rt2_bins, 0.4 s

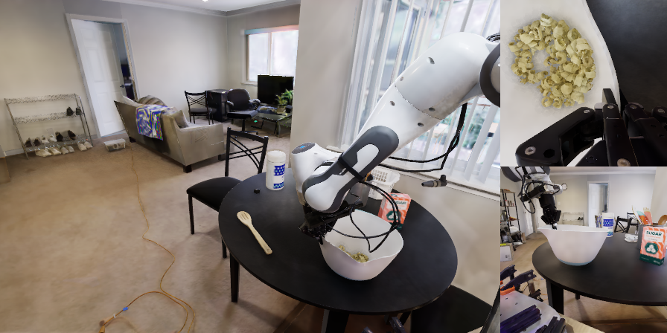R 444 106 151, -7 -28 -96, 8 96 -28, 4. Camera -98 523 706, 87 -26 -41, -29 -96 1

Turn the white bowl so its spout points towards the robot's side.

0 100 118 128 128 128 187 254
